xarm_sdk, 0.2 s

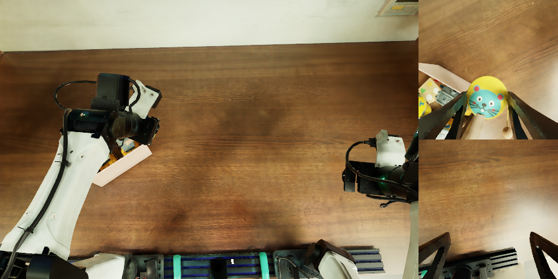R 193 -353 196, 26 -14 -96, -15 -98 10, 95. L 359 181 171, 41 -19 -89, -43 -90 0, 50. Camera 71 25 792, 36 -1 -93, -3 -100 0
right.set_servo_cartesian([193.3, -353.3, 195.7, 174.2, -16.1, -7.3])
right.set_gripper_position(850)
left.set_servo_cartesian([359.3, 181.4, 170.6, -179.7, -26.8, -25.6])
left.set_gripper_position(453)

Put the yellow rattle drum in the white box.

right.set_servo_cartesian([193.6, -353.1, 195.8, 174.2, -16.1, -7.3])
left.set_servo_cartesian([352.9, 222.4, 180.6, -179.6, -29.1, -21.3])
left.set_gripper_position(84)
